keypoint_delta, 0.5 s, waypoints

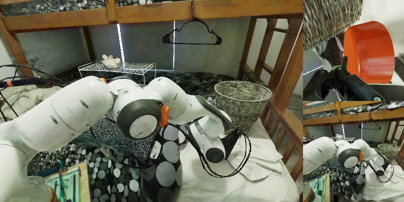R 315 621 698, 29 41 86, -41 87 -28, 75. Camera 669, -3 48 87, 100 6 0

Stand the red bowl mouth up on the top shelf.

R501497501477550484525449517
